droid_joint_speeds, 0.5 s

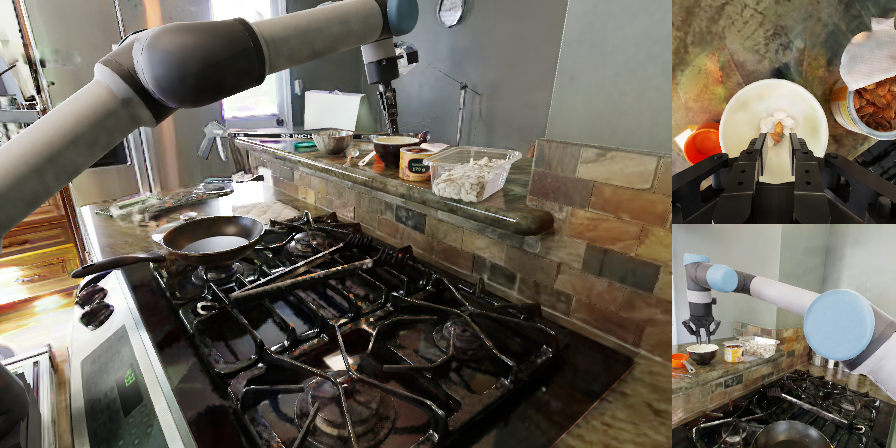R joints -173 -33 19 -86 -99 41, 858 201 270, 17 -14 -98, -58 -82 1, 20. Camera 172 -536 392, 53 77 -35, 82 -57 -1

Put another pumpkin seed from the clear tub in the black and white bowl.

[-0.29, -0.25, 0.38, 0.02, 0.13, 0.51, 0.76]
